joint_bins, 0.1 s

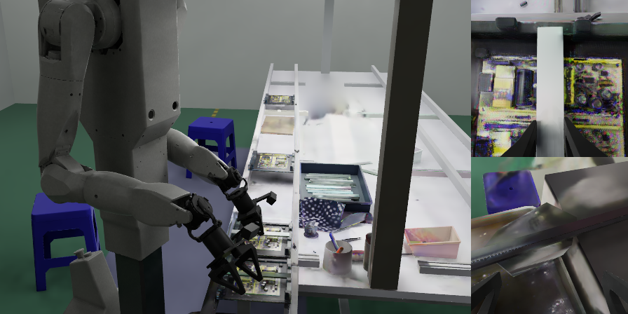R joints 6 -10 -1 97 -1 -41 0, 592 -305 222, 77 -9 -64, 1 -99 15, 89. L joints -20 0 -15 -99 35 36 -50, 399 144 100, 45 23 -87, 40 -92 -4, 24. Torso joints -65. Base. Head 23 57. Camera 1079 -1247 921, -46 82 -34, 87 49 0

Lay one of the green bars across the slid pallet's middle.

128 128 128 128 128 128 128 253 128 128 128 128 128 128 128 120 128 128 128 128 128 128
